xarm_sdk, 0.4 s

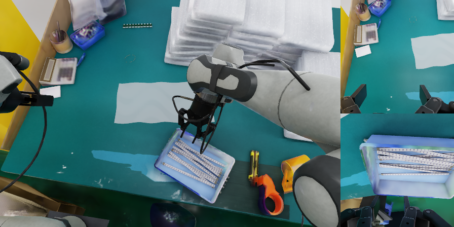R 387 -40 154, -55 24 -80, -36 -93 -3, 44. L 348 398 394, 47 2 -88, 2 -100 -1, 88. Camera 78 -17 957, 44 6 -90, 14 -99 0
right.set_servo_cartesian([386.8, -39.9, 153.9, -177.6, 37.0, -19.4])
right.set_gripper_position(420)
left.set_servo_cartesian([348.2, 398.3, 393.6, -179.4, -28.4, 0.6])
left.set_gripper_position(844)

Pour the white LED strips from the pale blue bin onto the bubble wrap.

right.set_servo_cartesian([396.6, 19.3, 116.7, -180.2, 47.5, -23.7])
right.set_gripper_position(423)
left.set_gripper_position(850)
